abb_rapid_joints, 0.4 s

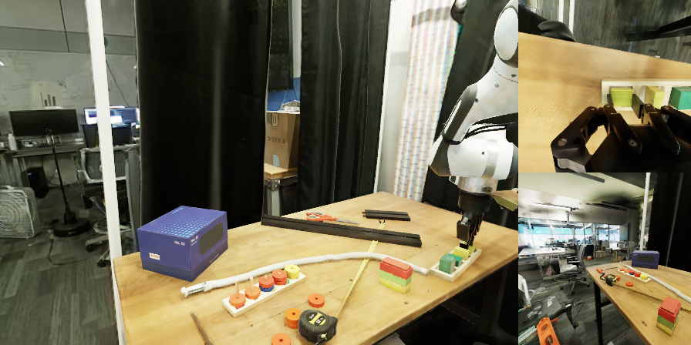R joints -34 21 -24 -123 16 140 -66, 300 -480 25, 0 1 -100, 7 100 1, 31. Camera 129 478 448, 72 -66 -24, -68 -73 -3
MoveAbsJ [-34.0,21.1,-24.4,-122.7,16.2,140.2,-65.8], vmax, fine, tool0;
g_MoveTo 31.5;

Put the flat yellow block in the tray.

MoveAbsJ [-33.9,20.8,-24.4,-123.0,16.1,140.3,-65.8], vmax, fine, tool0;
g_MoveTo 46.2;
